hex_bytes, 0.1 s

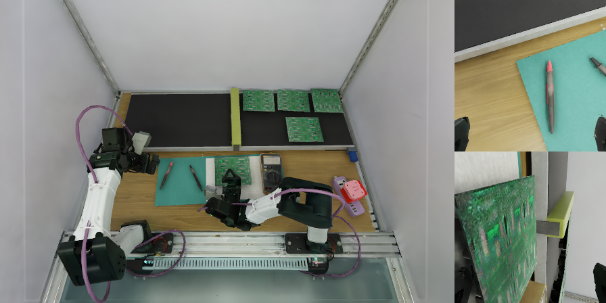R 10 881 389, -6 33 94, 1 -94 33, 88. L -297 780 429, 16 83 53, 96 0 -28, 88. Camera 950, 0 86 51, 100 0 0

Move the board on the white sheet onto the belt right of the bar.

7ED81180C7FF7DC7EC001800800800803808802010
